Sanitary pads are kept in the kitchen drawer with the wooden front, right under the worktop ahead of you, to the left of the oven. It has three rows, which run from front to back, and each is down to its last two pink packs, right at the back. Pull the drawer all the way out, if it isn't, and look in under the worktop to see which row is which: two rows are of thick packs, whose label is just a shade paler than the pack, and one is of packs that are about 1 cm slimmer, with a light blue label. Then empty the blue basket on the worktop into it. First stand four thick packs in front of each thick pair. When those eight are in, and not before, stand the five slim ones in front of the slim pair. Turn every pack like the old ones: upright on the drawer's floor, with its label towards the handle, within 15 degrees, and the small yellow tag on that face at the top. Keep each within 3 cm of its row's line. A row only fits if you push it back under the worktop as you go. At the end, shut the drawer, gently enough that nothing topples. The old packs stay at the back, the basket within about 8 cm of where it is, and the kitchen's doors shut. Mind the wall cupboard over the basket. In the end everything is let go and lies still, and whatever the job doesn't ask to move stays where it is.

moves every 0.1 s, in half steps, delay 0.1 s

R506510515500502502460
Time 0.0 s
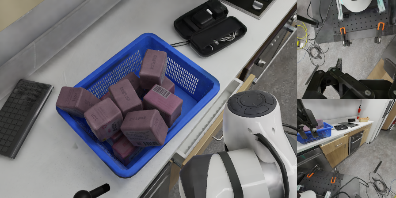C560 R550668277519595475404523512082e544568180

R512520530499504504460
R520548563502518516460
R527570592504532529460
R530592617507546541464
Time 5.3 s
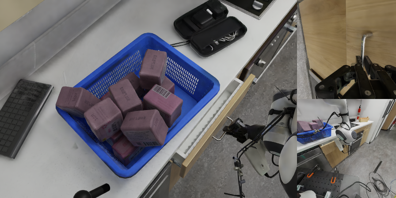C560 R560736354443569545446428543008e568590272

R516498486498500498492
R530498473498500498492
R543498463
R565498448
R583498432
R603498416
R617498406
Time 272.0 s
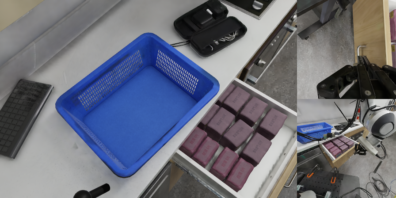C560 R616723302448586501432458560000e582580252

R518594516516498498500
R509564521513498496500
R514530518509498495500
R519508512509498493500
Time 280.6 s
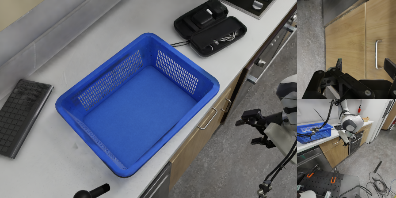C560 R569722344442580513436444552082e574582262

hold
hold
hold
hold
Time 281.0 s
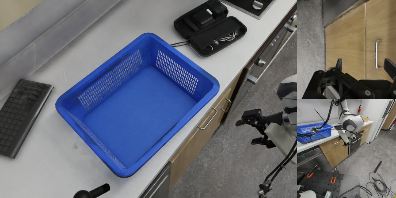C560 R569722344442580513436444552082e574582261

hold
hold
hold
hold
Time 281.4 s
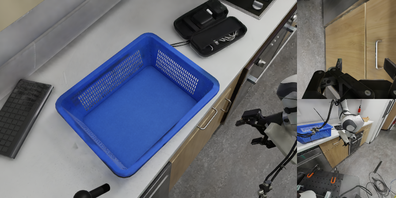C560 R569722344442580513436444552082e574582261

hold
hold
hold
hold
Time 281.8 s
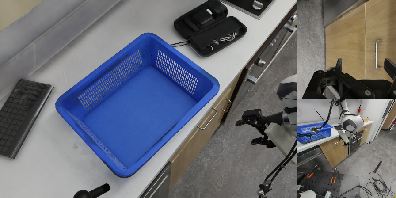C560 R569722344442580513436444552082e574582261

done
